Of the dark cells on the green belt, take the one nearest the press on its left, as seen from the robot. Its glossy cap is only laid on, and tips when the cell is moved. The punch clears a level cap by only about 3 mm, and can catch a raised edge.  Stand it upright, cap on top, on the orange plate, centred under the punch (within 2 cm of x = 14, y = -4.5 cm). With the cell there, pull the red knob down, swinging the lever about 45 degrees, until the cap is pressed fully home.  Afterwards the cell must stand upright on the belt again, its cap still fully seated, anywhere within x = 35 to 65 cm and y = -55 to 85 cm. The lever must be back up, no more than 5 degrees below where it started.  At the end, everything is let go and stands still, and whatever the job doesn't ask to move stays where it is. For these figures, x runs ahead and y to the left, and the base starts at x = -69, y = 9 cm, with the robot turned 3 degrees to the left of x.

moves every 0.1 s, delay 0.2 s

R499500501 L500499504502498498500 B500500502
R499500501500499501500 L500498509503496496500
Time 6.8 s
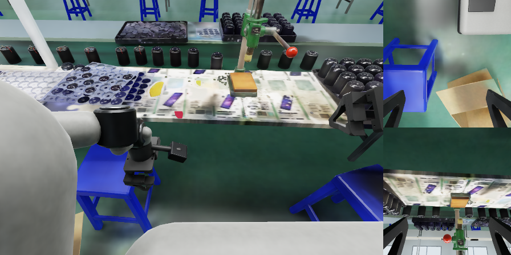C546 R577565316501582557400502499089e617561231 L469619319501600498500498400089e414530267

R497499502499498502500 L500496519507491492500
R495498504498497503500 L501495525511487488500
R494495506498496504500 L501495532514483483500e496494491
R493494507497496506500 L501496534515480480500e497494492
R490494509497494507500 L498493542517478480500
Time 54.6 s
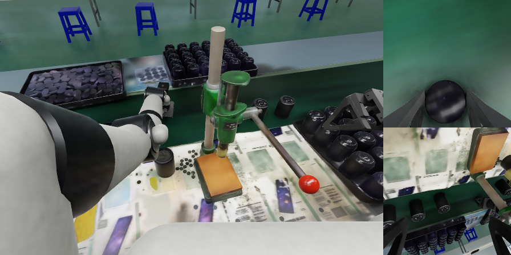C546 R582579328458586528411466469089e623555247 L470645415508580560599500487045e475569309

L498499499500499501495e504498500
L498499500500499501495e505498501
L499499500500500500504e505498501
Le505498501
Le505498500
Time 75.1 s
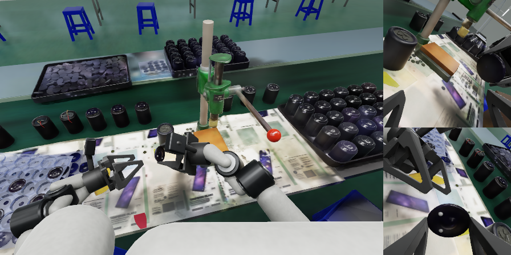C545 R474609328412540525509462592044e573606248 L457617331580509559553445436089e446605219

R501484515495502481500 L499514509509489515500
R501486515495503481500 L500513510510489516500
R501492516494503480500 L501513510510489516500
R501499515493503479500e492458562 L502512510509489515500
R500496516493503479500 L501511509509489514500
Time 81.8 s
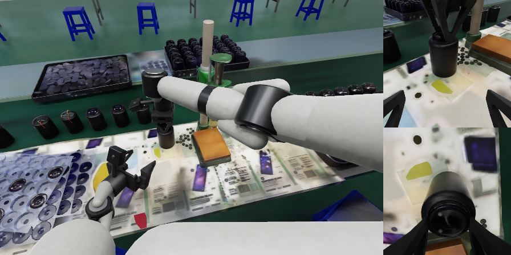C545 R473625370497600500503501600044e526551305 L458627340547519586588500452089e458606211

R503506500
R503507500
R503507499
R500500500500500500500
hold
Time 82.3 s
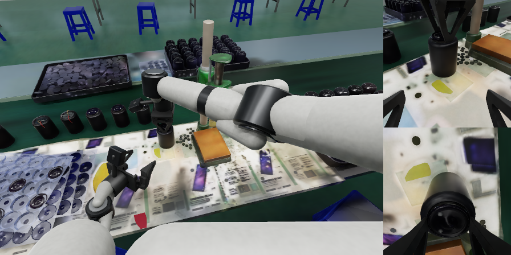C545 R473625370497600500503500600044e526551305 L458627340547519586588500452089e458606211

hold
hold
R499501500500500500514
R499501499500500500509
R500501500500500500506
hold
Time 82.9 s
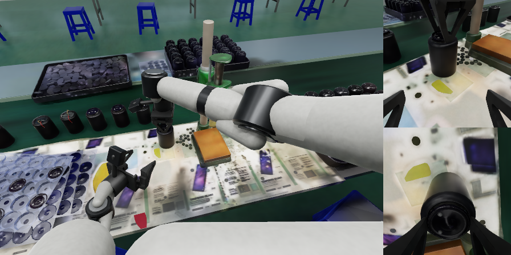C545 R473625370497600500503500600050e526551304 L458627340547519586588500452089e458606211

hold
hold
R500501500500500500513
R500501500500500500513
R500501500500500500509
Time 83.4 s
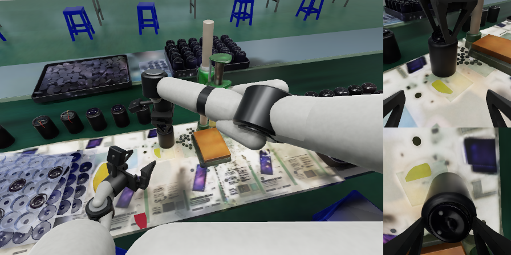C545 R473625370497600500503500600055e526551304 L458627340547519586588500452089e458606211

hold
hold
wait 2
R500496500500500500505
R500490500500500500505
R500476496501498500524
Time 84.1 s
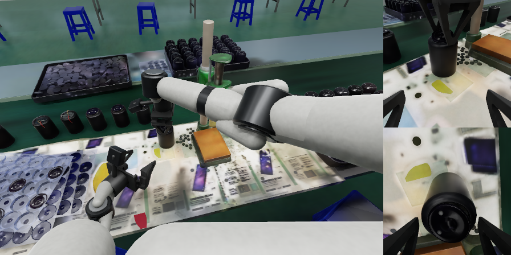C545 R473625370497600500503500600066e527551305 L458627340547519586588500452089e458606211

R501465493502497500522
R509462478503494500513
R518464465504491500500
R527468459503489500500
R533468463504491499500
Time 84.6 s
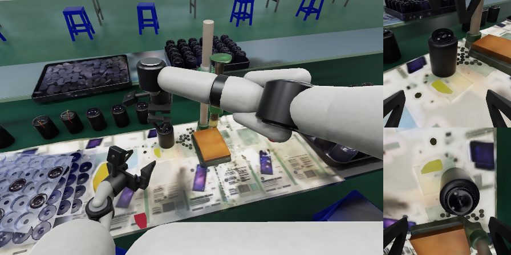C545 R473612363496600502496498600089e538548307 L458627340547519586588500452089e458606211

R536469467505490499500e553471497
R535471467505487499500e551469493
R540471475508483499500
R543472476509480500500
R548474475508480499500
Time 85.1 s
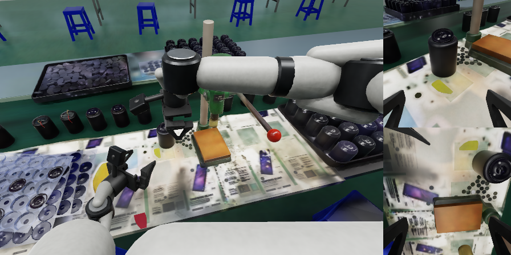C545 R487596343495600507475492597089e565537305 L458627340547519586588500452089e458606211

R551475475507481499500
R550474476508482500500
R549473475508482500500
R549473475507482500500e549460430
R550474474507482500500e534443413
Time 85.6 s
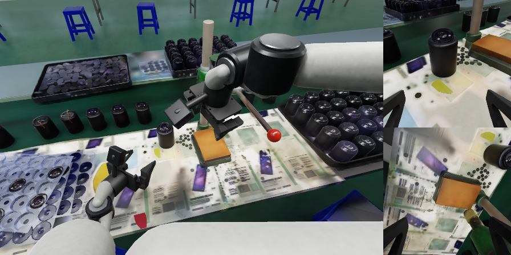C545 R509583331490598518443479579089e594525287 L458627340547519586588500452089e458606211

R549474478508482499500
R545474480510481499500
R537484487510480500500
R532493491509479500500
R527499497508479500500
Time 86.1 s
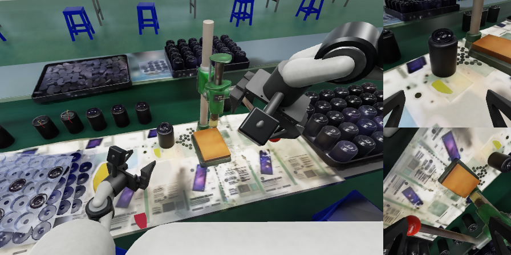C545 R530571319482595525419471551089e608506251 L458627340547519586588500452089e458606211

R528504502508480500500
R529508507508481500500
R524510506507479500500
R521512508507479500500
R520514509507480500500
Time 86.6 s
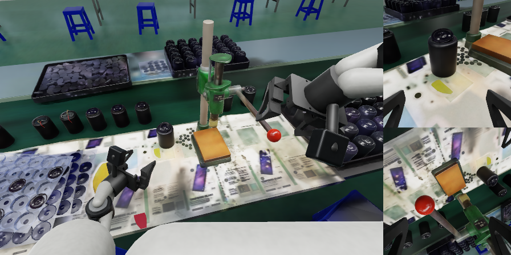C545 R541570317470591530406466509089e608503238 L458627340547519586588500452089e458606211

R516513508506483500500
R513512507505485500500
R508509505503489501500
R507507504501494500500
R505504502e496499502
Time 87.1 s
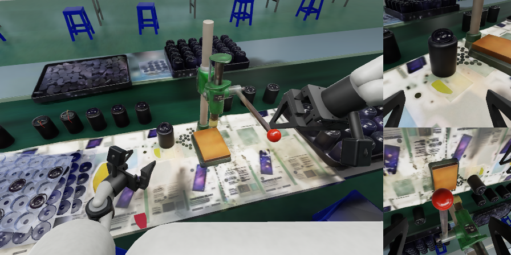C545 R548575320460587529409467474089e609505240 L458627340547519586588500452089e458606211

R503503502e496498500
R502498505
R501494507503499500500
R503500503
R504501503
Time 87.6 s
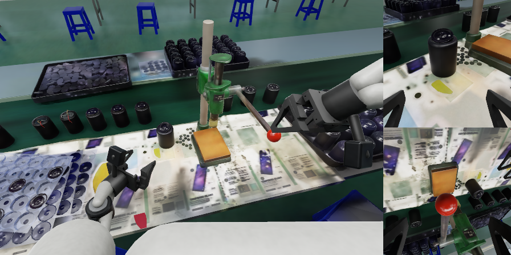C545 R549576320459587527410467471089e608505241 L458627340547519586588500452089e458606211

R503501502
hold
hold
hold
L502501503501498500500
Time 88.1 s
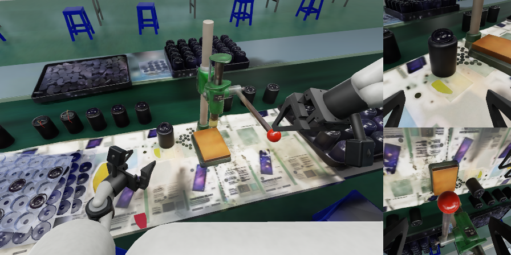C545 R549576321459587528410467471089e608505241 L458627340547519586588500452089e458606211

L505501506501495500500
L511503514500489500500
L515503520500485500500
L520501526501482500500
L518499529501479501500e515510520
L516500529500479500500e514509524
